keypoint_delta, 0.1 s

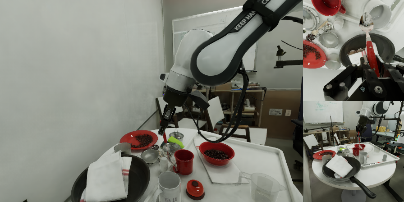R 21 231 466, -37 93 8, -25 -2 -97, 17. Camera 497, -2 24 97, 100 7 0

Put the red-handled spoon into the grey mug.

R488494478498499487506501520
